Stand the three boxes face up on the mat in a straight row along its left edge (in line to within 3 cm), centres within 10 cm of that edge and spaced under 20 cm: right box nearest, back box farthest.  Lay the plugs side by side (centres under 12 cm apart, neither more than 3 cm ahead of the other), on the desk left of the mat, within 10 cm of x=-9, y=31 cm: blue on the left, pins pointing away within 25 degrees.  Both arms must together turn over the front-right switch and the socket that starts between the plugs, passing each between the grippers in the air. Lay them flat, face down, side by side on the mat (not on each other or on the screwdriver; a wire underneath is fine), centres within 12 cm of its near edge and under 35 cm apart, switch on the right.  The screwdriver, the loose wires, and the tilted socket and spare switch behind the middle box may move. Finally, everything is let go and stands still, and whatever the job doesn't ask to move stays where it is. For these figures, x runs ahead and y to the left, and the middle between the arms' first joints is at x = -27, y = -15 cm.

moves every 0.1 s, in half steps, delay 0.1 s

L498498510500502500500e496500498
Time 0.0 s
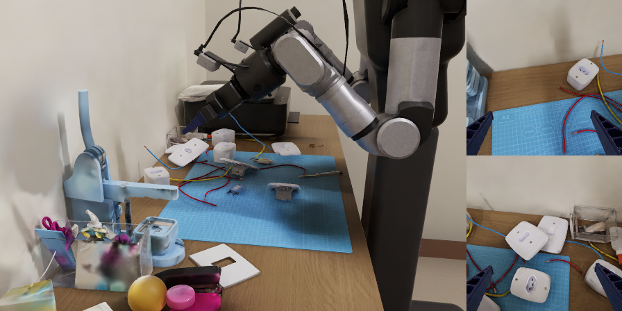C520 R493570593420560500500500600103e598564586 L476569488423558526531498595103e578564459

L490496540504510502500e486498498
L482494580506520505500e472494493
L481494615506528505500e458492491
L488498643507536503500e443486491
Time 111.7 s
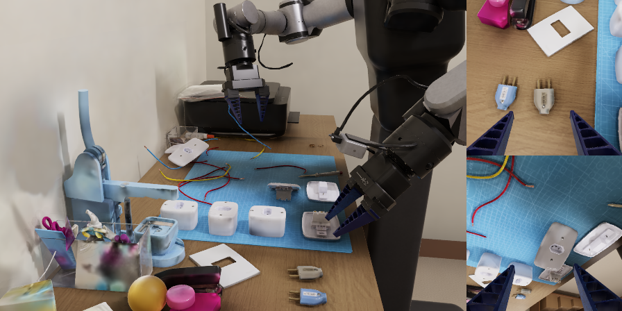C520 R511581540513594469593500537060e547515611 L543598424429570498498501600060e636498419

done
